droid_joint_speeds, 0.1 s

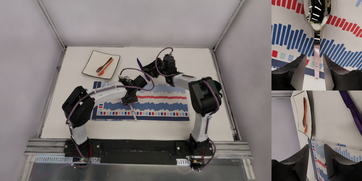R joints 20 112 66 19 -22 68, 462 -41 108, 66 61 -43, -16 -45 -88, 28. L joints -50 105 74 -44 -21 -65, 256 56 47, 32 12 -94, 35 -94 0, 30. Camera -168 5 942, 49 1 -87, 2 -100 0

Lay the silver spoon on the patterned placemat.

[0.00, 0.00, 0.00, 0.00, 0.00, 0.00, 0.67, 0.00, 0.02, -0.09, 0.11, 0.00, 0.00, 0.65]
